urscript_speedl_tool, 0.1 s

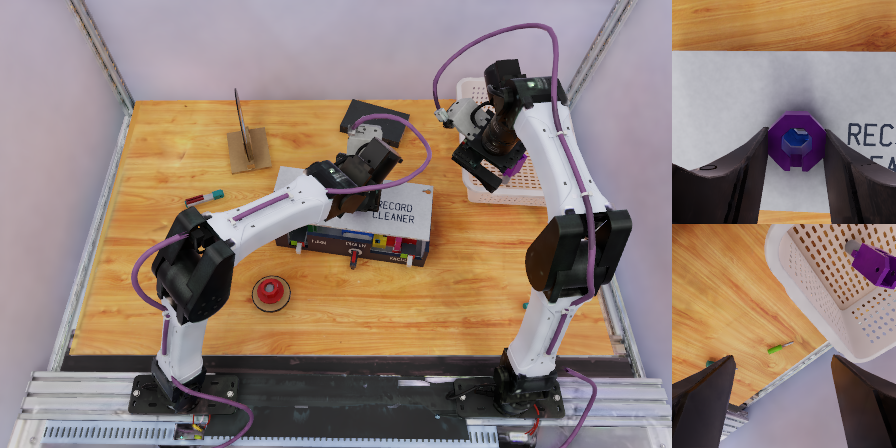R 318 768 558, 3 97 25, 63 -21 75, 73. L 45 824 541, 12 72 69, 99 -1 -16, 40. Camera 974, 0 87 50, 100 0 0

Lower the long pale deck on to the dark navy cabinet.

speedl(in_tool([0.000, 0.000, 0.000, 0.00, 0.00, 0.00]), a=5) # right
rq_move(35) # right
speedl(in_tool([-0.043, 0.015, 0.053, -0.03, 0.05, 0.02]), a=5) # left
rq_move(255) # left
